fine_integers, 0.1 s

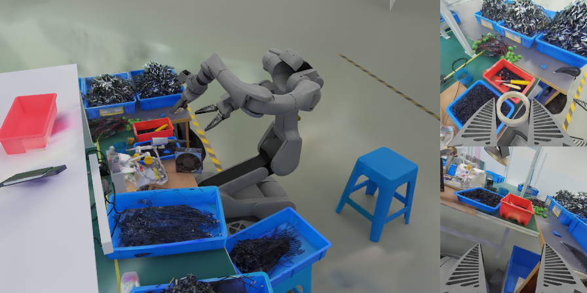R 357 -266 33, 92 -2 -38, 11 -94 32, 119. L 512 -153 195, 39 -48 -78, -80 -60 -3, 67. Camera 886 1480 1111, -28 -77 -56, -94 34 0
35716,-26558,3267,24184,3984,16112,11863,51195,-15342,19501,24396,-12365,8662,6743

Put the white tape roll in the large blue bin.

35716,-26558,3267,24184,3984,16112,11853,51281,-13739,19794,24592,-12215,8544,6151
